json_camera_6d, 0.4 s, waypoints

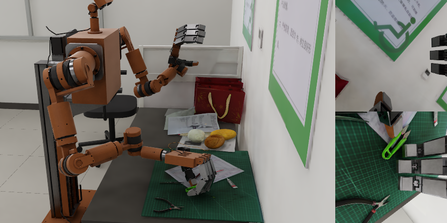R 119 313 1628, -7 95 29, -27 -30 92, 24, tips -136 -56 128, -133 -93 123, -99 -111 121, -77 -136 109. L 168 -316 2195, 92 38 6, 37 -85 -38, 121, tips -131 38 143, -217 178 106, -191 209 105, -162 233 93. Camera 866, 0 -94 -34
{"right": {"position": [0.119, 0.313, 1.628], "rotation": [-0.961, 0.009, -0.275, -0.265, -0.303, 0.915], "gripper": 0.024, "thumb": [-0.136, -0.056, 0.128], "index": [-0.133, -0.093, 0.123], "middle": [-0.099, -0.111, 0.121], "ring": [-0.077, -0.136, 0.109]}, "left": {"position": [0.168, -0.316, 2.195], "rotation": [0.095, -0.369, 0.924, 0.375, -0.847, -0.377], "gripper": 0.121, "thumb": [-0.131, 0.038, 0.143], "index": [-0.217, 0.178, 0.106], "middle": [-0.191, 0.209, 0.105], "ring": [-0.162, 0.233, 0.093]}}

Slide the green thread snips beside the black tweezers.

{"right": {"position": [0.113, 0.314, 1.625], "rotation": [-0.969, -0.002, -0.245, -0.233, -0.306, 0.923], "gripper": 0.023, "thumb": [-0.136, -0.055, 0.128], "index": [-0.133, -0.093, 0.123], "middle": [-0.098, -0.110, 0.121], "ring": [-0.077, -0.136, 0.109]}, "left": {"position": [0.169, -0.317, 2.198], "rotation": [0.094, -0.372, 0.923, 0.375, -0.846, -0.379], "gripper": 0.121, "thumb": [-0.132, 0.038, 0.143], "index": [-0.216, 0.178, 0.107], "middle": [-0.191, 0.208, 0.106], "ring": [-0.162, 0.233, 0.093]}}
